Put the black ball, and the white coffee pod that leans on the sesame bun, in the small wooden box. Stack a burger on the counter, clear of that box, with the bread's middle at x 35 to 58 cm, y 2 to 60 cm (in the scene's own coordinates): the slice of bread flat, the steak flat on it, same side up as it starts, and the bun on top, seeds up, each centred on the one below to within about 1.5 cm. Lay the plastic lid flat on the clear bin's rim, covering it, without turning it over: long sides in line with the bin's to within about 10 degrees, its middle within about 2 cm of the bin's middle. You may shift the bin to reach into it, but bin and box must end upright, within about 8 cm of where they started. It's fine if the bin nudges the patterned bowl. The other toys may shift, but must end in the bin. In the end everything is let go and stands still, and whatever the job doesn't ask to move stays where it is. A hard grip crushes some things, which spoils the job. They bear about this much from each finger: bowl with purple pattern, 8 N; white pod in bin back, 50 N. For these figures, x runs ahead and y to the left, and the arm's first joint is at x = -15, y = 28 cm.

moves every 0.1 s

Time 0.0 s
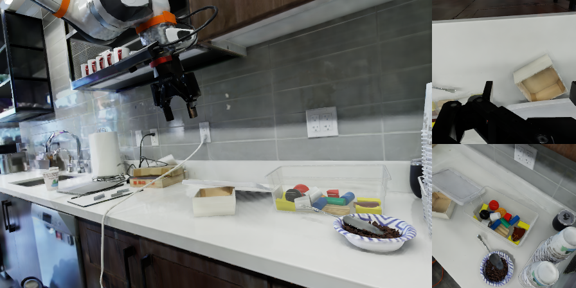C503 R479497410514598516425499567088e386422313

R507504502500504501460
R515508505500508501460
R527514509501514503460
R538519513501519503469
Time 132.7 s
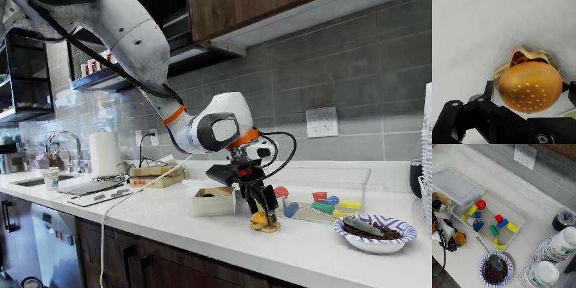C503 R526568416519598508464499593086e433437360

hold
hold
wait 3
R497485499
R494470498
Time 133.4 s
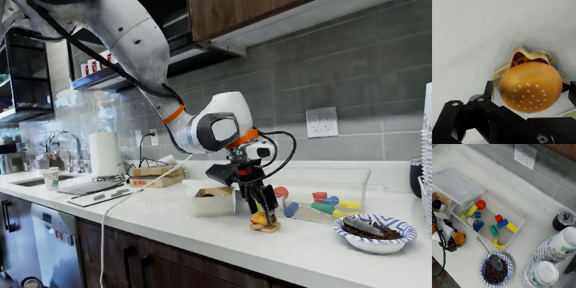C503 R526567416519598508464499593086e432436359

R490451496499505501500
R486437493499510503500
R484432492498517504500
R483433492498522505500
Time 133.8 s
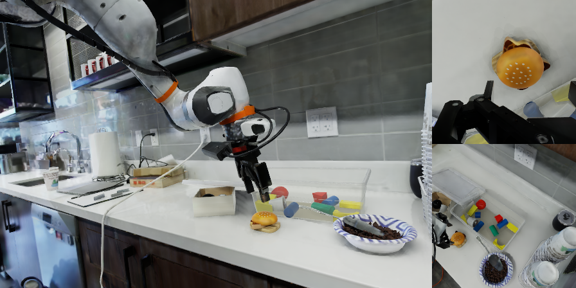C503 R523550416517598508473496596086e426431353

R482443503498525505460
R483453515497526505460
R485470528497524504461
R488483537496521503471
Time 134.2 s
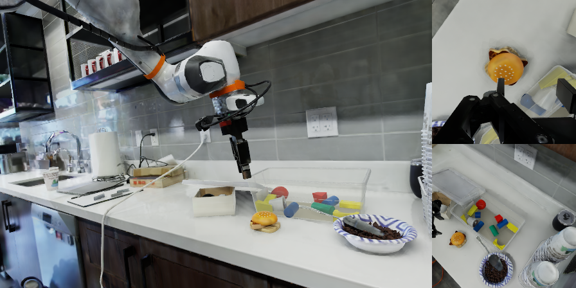C503 R515536421511599507495493600059e420427349

R490493541495519502480
R493499544495517502489
R495502547495516502500
R496504548495516502500
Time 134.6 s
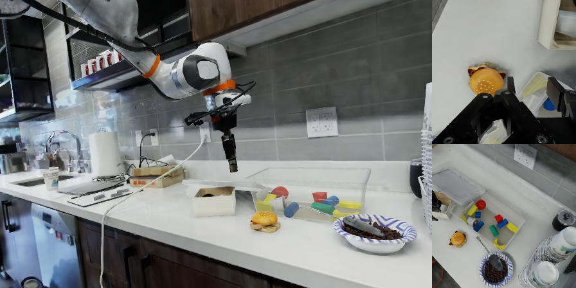C503 R509533434509600505510494599043e419429354

R501504536496513501500
R500504537496513501500
R498503539497514501500
R494502546497515502500
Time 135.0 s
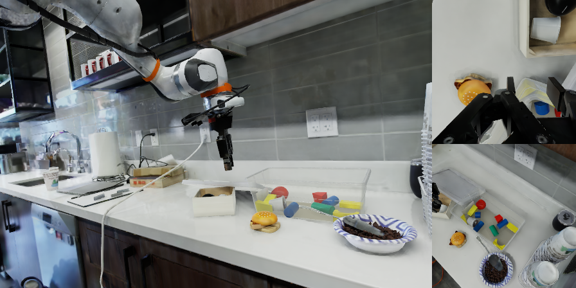C503 R507533442508600503518496598043e421431359

R496503538498512502500
R496503540497512502500
R496504541497514502500
R493503547497515502500
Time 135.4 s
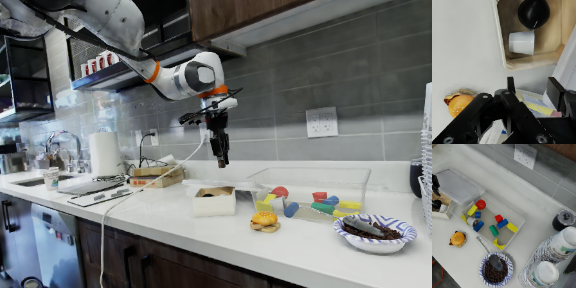C503 R503533454505600503529496596043e422435365

R496504538497512501500
R495505541497512501500
R495505542497514502500
R494504545498515502500
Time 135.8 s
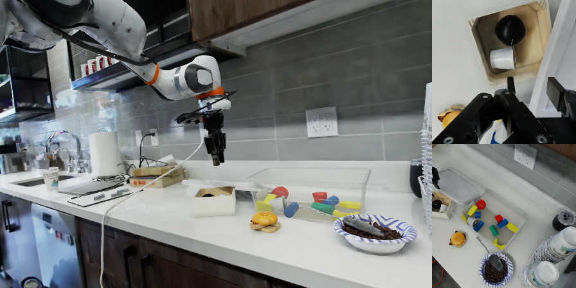C503 R499532465502600502539497592043e423439371

R496505538498512501500
R497506535497511501500
R498506531497511501500
R499506529497510501500
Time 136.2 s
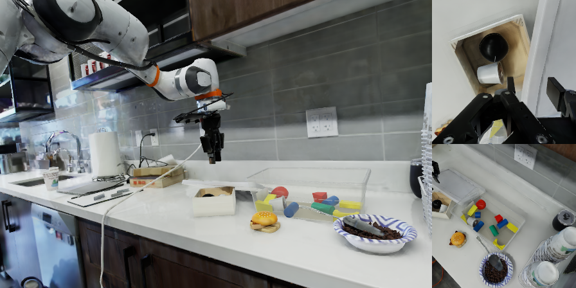C503 R496532473500600502546498589043e424444377

R499506526497509500500
R500506523497508500500
R500506520497508500500
R500506517497507500500
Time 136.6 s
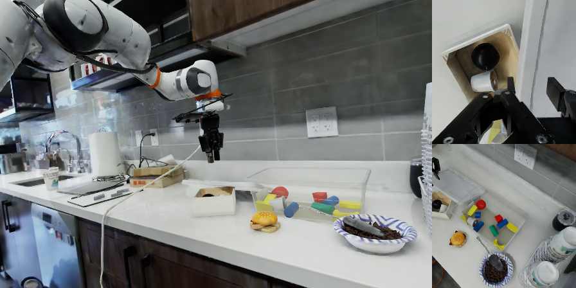C503 R495532478500600502550498587043e425447380

R500506516497507500500
R500507515498507500500
R499507515498507499500
R500507512497506499500
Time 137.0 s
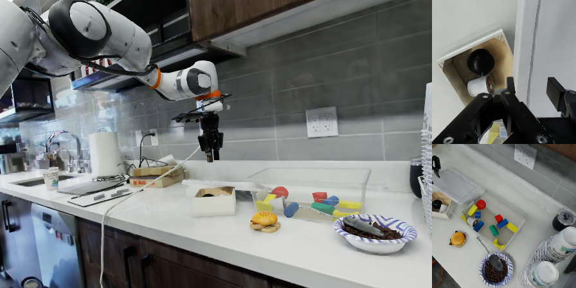C503 R494532481499600503552498585043e426450382

R500507509497505499500
R501507507497504499500
R502507505497504499500
R502507504497504499500
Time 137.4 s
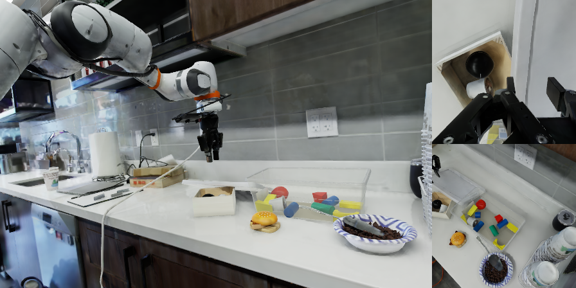C503 R494532482499600502553499585043e426451383

R502507504497504499500
R503506504498503499500
R503504504
R504501502
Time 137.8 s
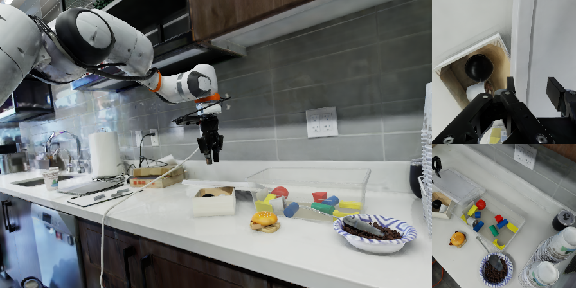C503 R494534484499600501555500583043e426453384

R503499500
R502497498
R501498498
R500498498
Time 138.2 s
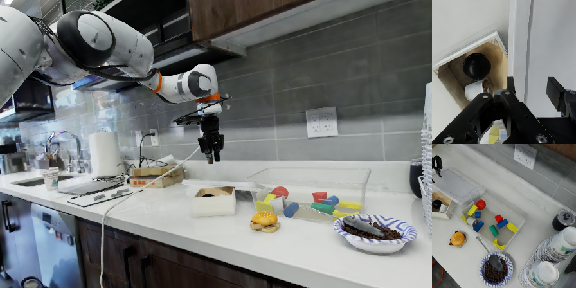C503 R495533484500600500556500583043e426454385

R500499498
R499500498
R499500498
R499500498
R499500498
R499500498
R499500498
R499500498
R499500498
R499500498
R499500498
R499500498
R499499498
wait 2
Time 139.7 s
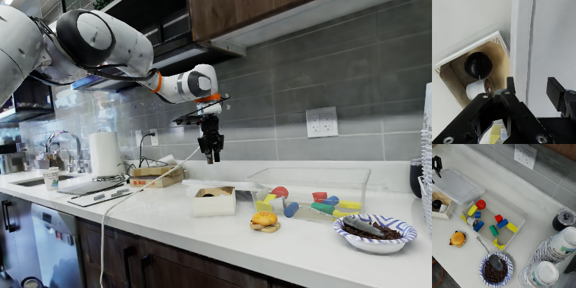C503 R494533483500600500556500583043e426453385

hold
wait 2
R501501502
R501501502
R501514502
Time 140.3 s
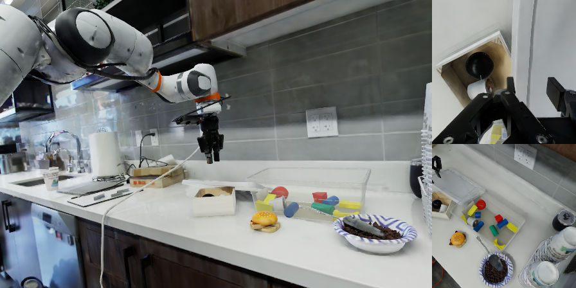C503 R494533483499600500556501583043e426453385

R501526502
R501536502
R502538503
R503536504
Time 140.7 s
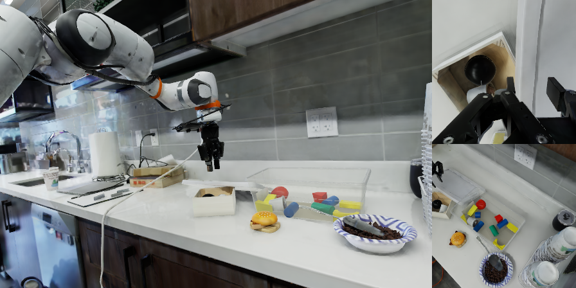C503 R494542482499600499556501583043e426453385

R503528505
R503523506
R503518507
R503516507
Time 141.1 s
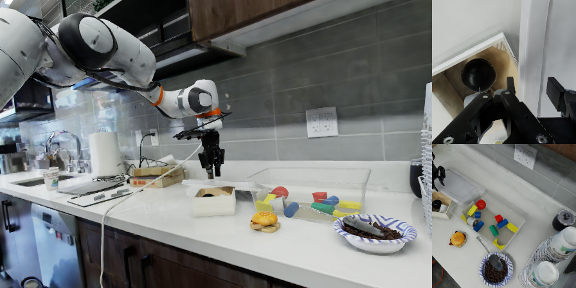C503 R494548481500600499556501583043e426455386

R503515507
R503512507
R503512507
R503512508
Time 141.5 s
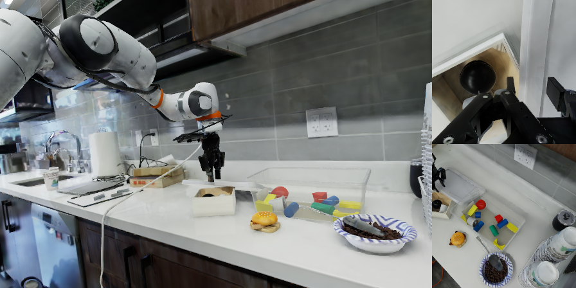C503 R494550481500600499556501583043e426455386

R503514508
R503512508
R503510507
R504507507
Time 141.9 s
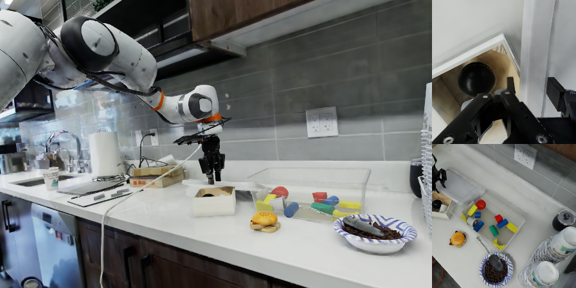C503 R494552481500600499556501583043e426456387

R504505507
R503505507
R503505507
R503505507
R502504506
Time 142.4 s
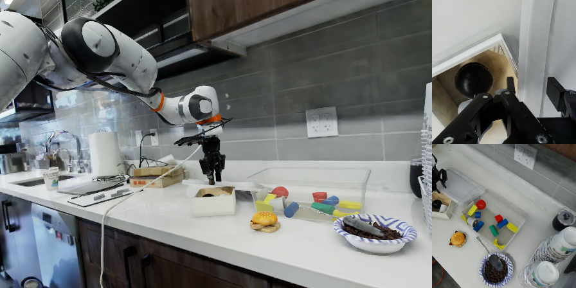C503 R494553482500600499555500583043e427456387

R502502505
R501499505
R501498504
R501498503
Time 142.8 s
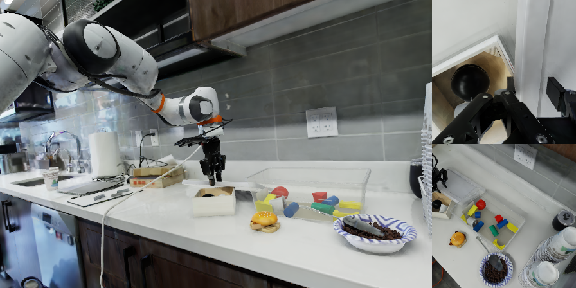C503 R494553483500600500555500583043e427457387

hold
hold
R499500498
R498500498
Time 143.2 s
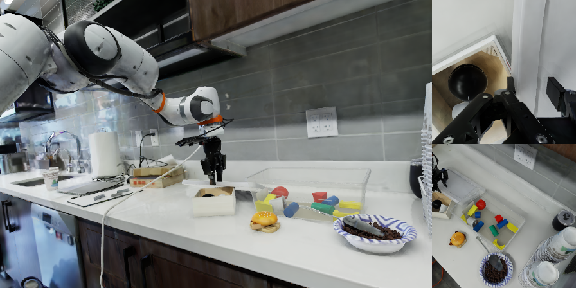C503 R495553484500600501555499583043e427457388

R498500498
R498500498
R498500498
R499499498
R499499498
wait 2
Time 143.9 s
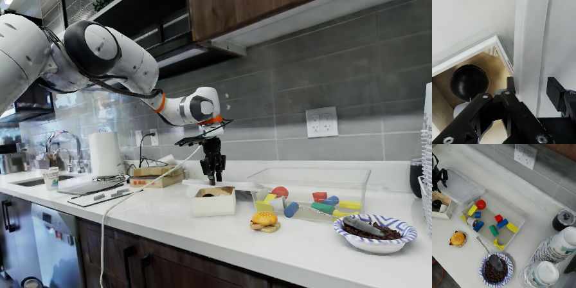C503 R494554483500600500555500583043e427457388

hold
R500499499500500500460
R500499499500500500460
R500499499500500500460
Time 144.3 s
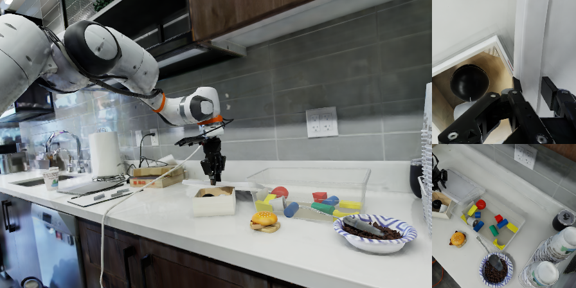C503 R494553483500600500555500583029e427457388

R500499499500500500469
R500501499500500500471
R500501499500500500471
R499501499500500500471
R499501500
R499500500
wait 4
R496497502499499499490
R492493505
R489489507498499499490
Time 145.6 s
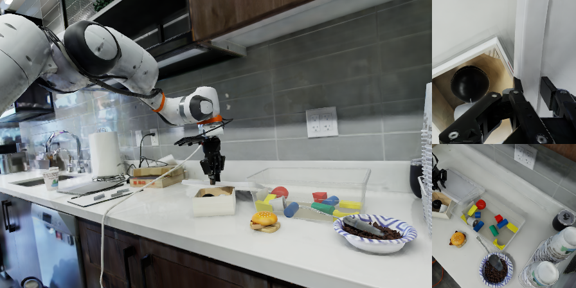C503 R493553484499600500555500584028e427457388

R487486509497499498490
R490477508496499496490
R495470507496499495490
R502462502495500492490
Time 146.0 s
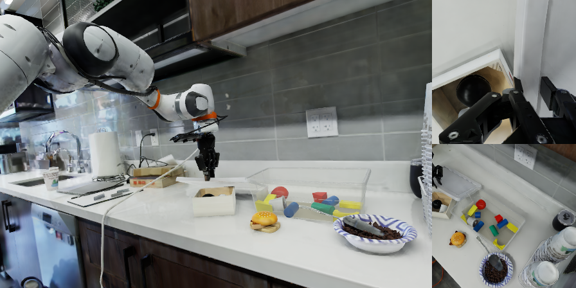C503 R489549487499600498552502585028e425457388

R508456498495500490490
R514452492495500489490
R516450489496500489490
R524459480498502491490
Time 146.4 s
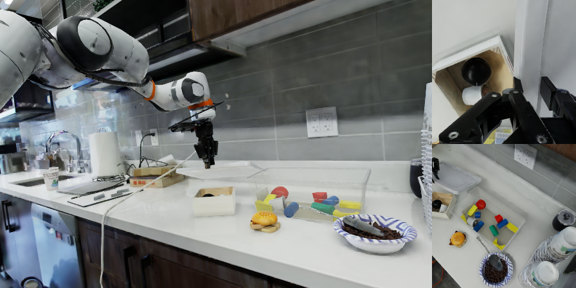C503 R491536486506600496550501587028e423454387

R530469472500503493490
R533479466501503494490
R535487461502503496490
R536490460504502496490
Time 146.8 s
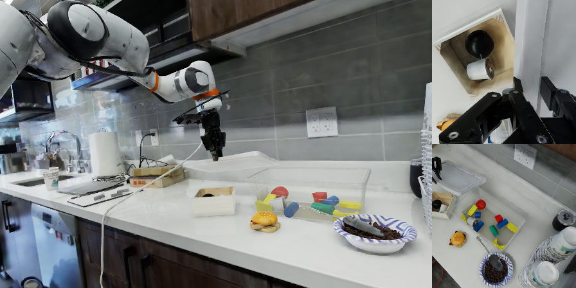C503 R500530477509600496553498585028e424449383

R535491461506502496490
R534491461506501497490
R531491462507501497490
R530491463507501498490
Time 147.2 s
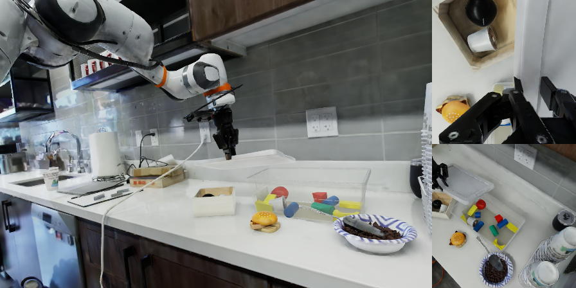C503 R512529466511599500555494583028e426444376

R529492464508501498490
R529494464508501498490
R529495465508501498490
R529497465509501497490
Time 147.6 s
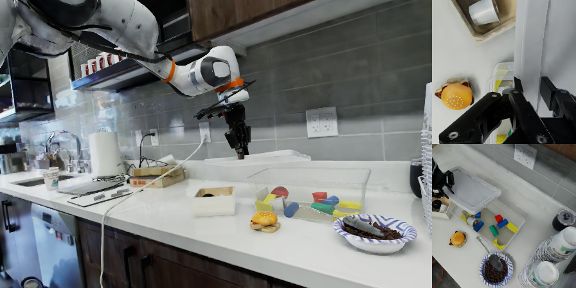C503 R520528457512599505556489582028e427441371

R530498466509500497490
R529499466509500497490
R529499465508500497490
R530499465508500497490
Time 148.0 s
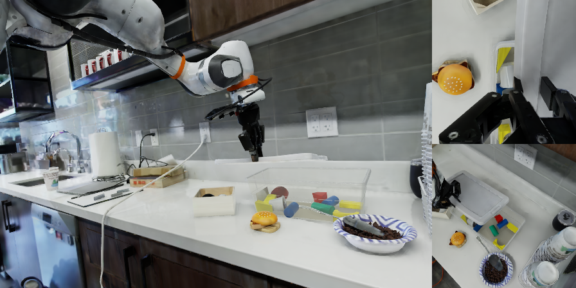C503 R531529445513598512556483581028e429438365

R530499466508500497490
R531499466508500496490
R531499467508500496490
R529498469508500496490
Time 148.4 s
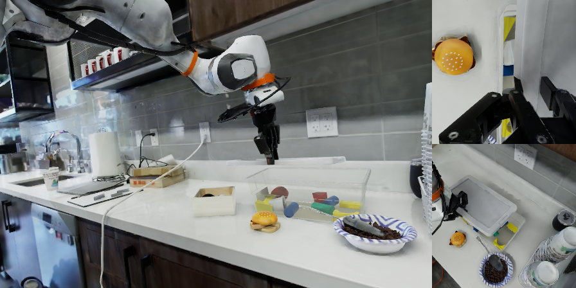C503 R539531435514597518556477580028e432437362

R521497478506500497490
R518496481505500497490
R516495486505500497490
R515496488505500496490
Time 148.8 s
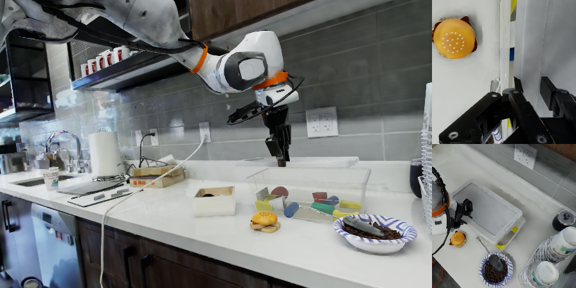C503 R546531427515596522556473578028e434437359

R514496489505500496490
R512497490504500497490
R510496492503500497490
R510496494503500497490
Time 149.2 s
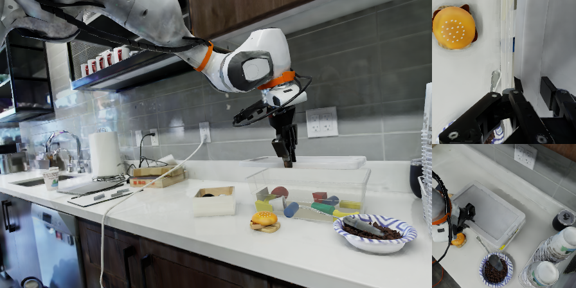C503 R549532423515596524556471578028e435437358

R509496495503500497490
R510496495503500497490
R510497495503500497490
R508497497503500497490
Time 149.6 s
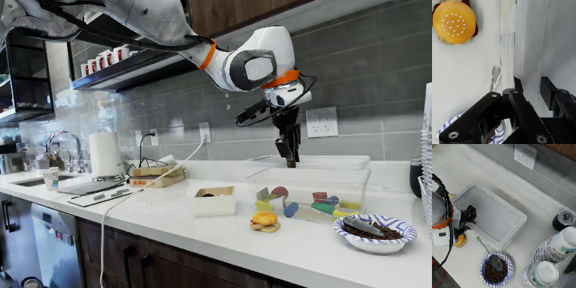C503 R551532421515595526556470577028e435437357

R506497500502500497490
R505497501502500497490
R504497502502500497490
R504497502502500497490
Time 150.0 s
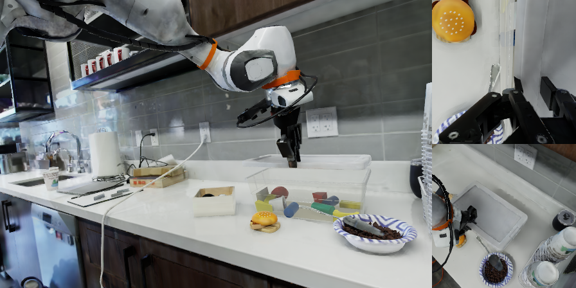C503 R552532421516595527555469577028e436438357

R503497501
R502498500
R500498499
R499498499
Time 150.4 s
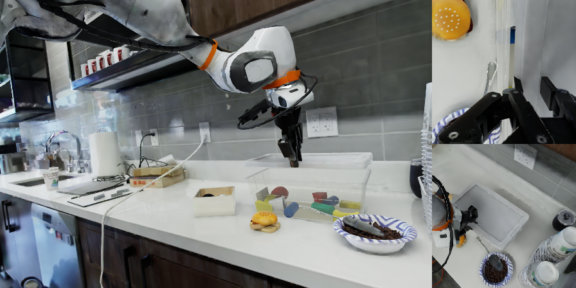C503 R553531422518594528555467577028e436437357

R499498499
R498498500
hold
hold
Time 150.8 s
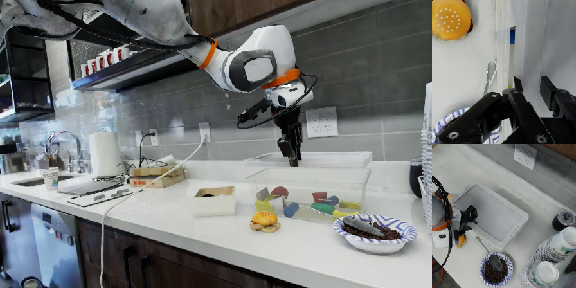C503 R552531422518594528555467577028e435437356

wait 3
R500508500
R500514501
R500517501
R501516501
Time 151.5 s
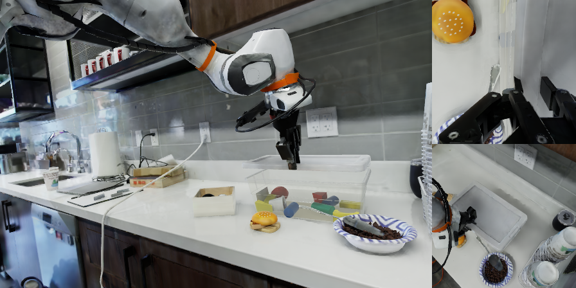C503 R551533421517594528555467577028e435437356

R503515502
R505514502
R506514502
R506514502
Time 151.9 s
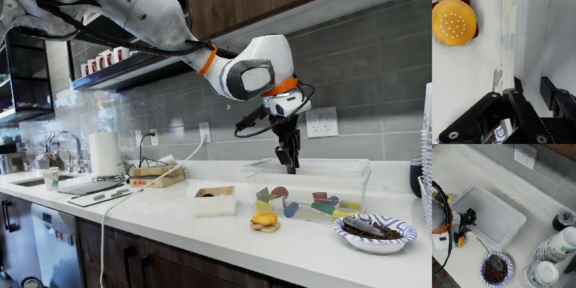C503 R550536421517594528555467577028e435437357

R506514502
R506514502
R507511502
R507508502
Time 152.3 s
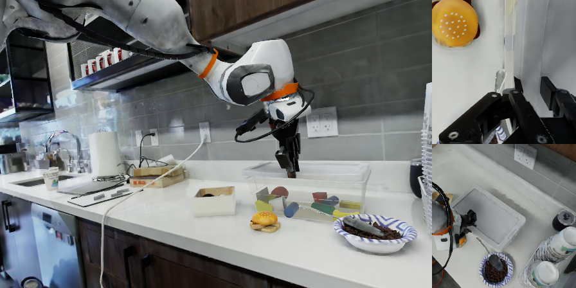C503 R550539421517594528555467577028e436438357

R507506502
R507505502
R506505503
R506504503
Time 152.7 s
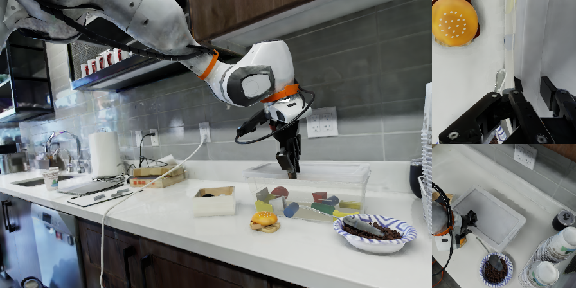C503 R551539421517594528555467577028e437438358

R505503503
R505501502
R504500502
R503500501
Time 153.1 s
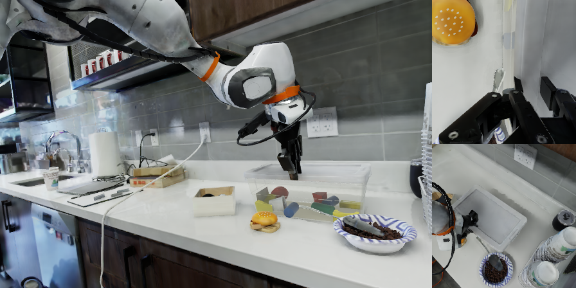C503 R552540422518594528555467577028e437439358

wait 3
R498499500
R498499500
R498499500
R498499500
R497499499
R497499499
R498499499
R498499499
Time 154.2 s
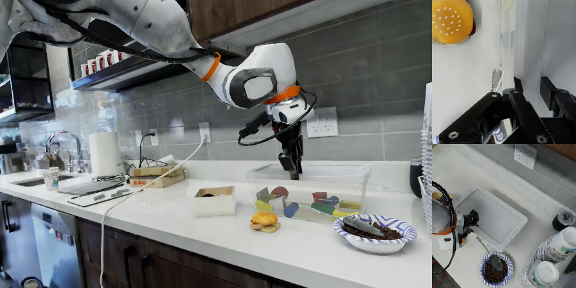C503 R552540422518594528555467577028e438440358

R498500499
hold
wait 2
R499500499500500500515
R499500499500500500515
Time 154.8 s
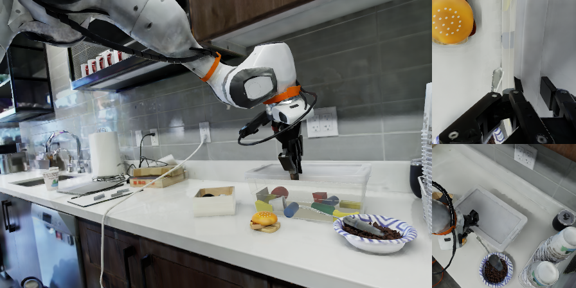C503 R552540422518594528555467577031e438440358

R499500499500500500515
R499500499500500500508
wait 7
R497493497
R496486495
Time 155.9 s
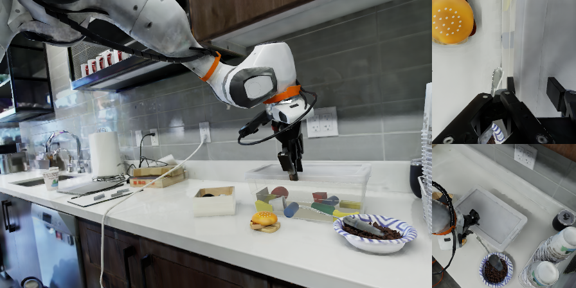C503 R552539422518594528555467577043e437439358

R494474492
R492464488
R490455484
R488451481
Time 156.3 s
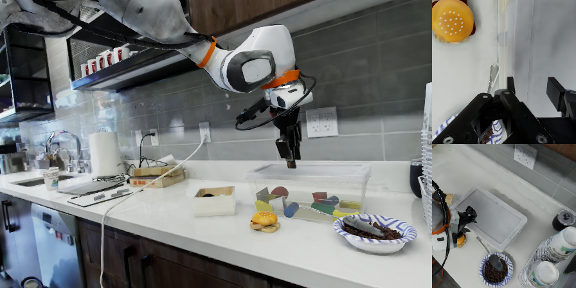C503 R551529420517594530555465576043e434436355

R490465484497501500500
R492481489497501500500
R495496494496502500500
R498505496496502499500
